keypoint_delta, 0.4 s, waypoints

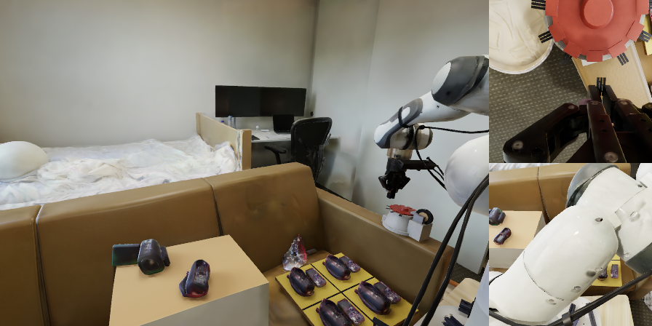R 636 419 952, -3 100 -2, -100 -3 -9, 7. Camera 776, 0 28 96, 100 0 0

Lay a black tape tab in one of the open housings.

R380512434494500494509500506
